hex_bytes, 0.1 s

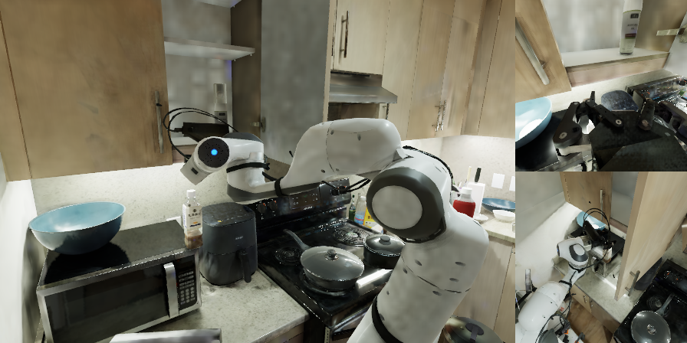R -181 173 941, -24 23 94, 97 5 24, 86. Camera 780, 0 22 98, 100 0 0

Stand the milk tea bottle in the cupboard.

6B37A87778238477E7071
